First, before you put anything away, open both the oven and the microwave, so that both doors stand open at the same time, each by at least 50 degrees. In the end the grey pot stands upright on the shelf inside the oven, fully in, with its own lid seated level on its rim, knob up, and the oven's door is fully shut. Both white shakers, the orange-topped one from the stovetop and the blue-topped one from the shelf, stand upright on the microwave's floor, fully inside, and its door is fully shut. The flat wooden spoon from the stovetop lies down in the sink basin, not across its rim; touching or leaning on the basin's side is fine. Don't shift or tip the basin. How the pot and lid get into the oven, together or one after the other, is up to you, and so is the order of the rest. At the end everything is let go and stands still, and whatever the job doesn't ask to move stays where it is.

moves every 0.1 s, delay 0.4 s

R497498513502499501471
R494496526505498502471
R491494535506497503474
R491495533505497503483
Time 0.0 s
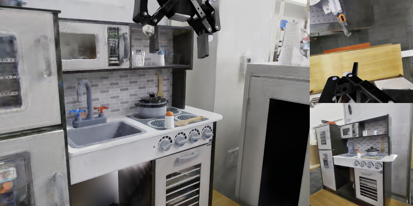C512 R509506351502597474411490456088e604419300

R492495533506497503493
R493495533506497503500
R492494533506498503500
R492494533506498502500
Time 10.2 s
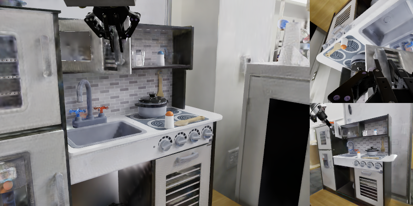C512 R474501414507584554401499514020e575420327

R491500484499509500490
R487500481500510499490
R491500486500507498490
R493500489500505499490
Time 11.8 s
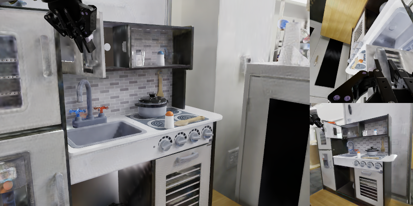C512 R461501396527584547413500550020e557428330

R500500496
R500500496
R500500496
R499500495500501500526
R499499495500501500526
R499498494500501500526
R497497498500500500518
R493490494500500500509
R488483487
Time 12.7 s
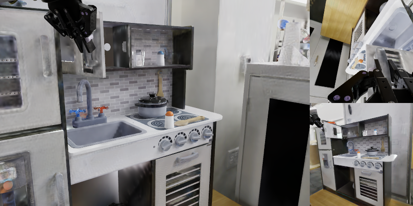C512 R461501396527584547413500550020e557428330

R490484479498496501500
R497492478496493502500
R510510487494489503500
R518522493492487503500
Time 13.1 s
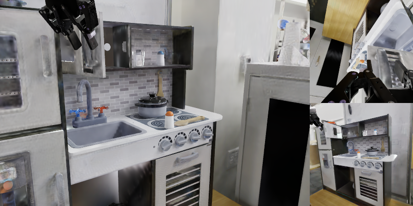C512 R460499393528584547414501550046e557428330

R521530496492487504500
R519528495492486504500
R518526494492486504500
R519526497491486503500
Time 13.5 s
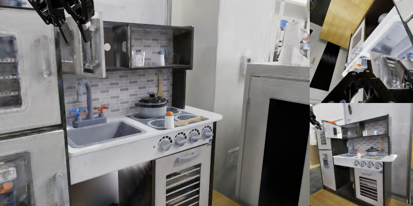C512 R460498385521588543408503539046e562425327

R519526502492485503500
R519526503492485503500
R519525507492485503500
R518525509492485502500
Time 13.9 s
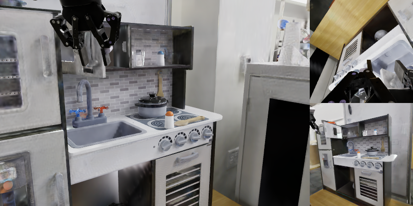C512 R469510383510593535402503520046e574420324

R515523514492485501500
R515523515493485501500
R514521518493485502500
R514523518493485502500
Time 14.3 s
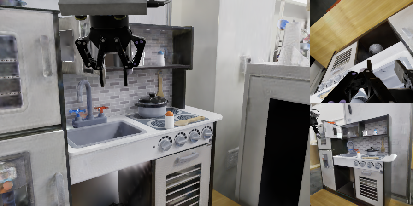C512 R478521385501597524400501498046e581419323

R513522519494488502500
R512521520494490503500
R512521520495493505500
R513521521495496507500
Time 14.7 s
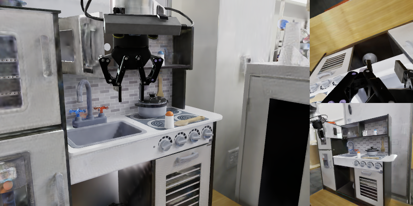C512 R485530390496599514402499478046e582419324

R513521522496500508500
R512521522495502509500
R512520523495505511500
R511520523495508512500
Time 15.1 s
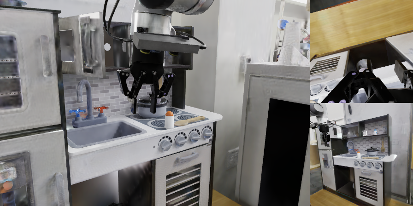C512 R493540399490599503407492465046e579420330

R512519523496510513500
R511520523496511514500
R511520524496512514500
R511520524496512514500
